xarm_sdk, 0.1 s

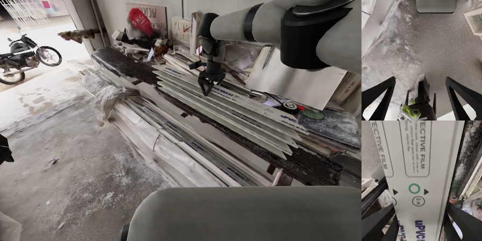R 576 -67 128, -1 0 -100, 74 -68 -1, 59. L 183 480 172, 0 0 -100, -100 1 0, 87. Base. Camera 63 61 468, 70 0 -72, -1 -100 -1
right.set_servo_cartesian([575.7, -67.0, 127.8, -179.6, 0.2, 47.4])
right.set_gripper_position(556)
left.set_servo_cartesian([182.9, 480.1, 172.3, 179.9, 0.0, -90.8])
left.set_gripper_position(821)
base.move(0.0, 0.0, 0.0)

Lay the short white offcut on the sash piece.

right.set_servo_cartesian([575.2, -72.8, 120.8, -179.7, 0.0, 47.1])
right.set_gripper_position(170)
left.set_gripper_position(828)
base.move(-0.1, -0.1, 0.0)
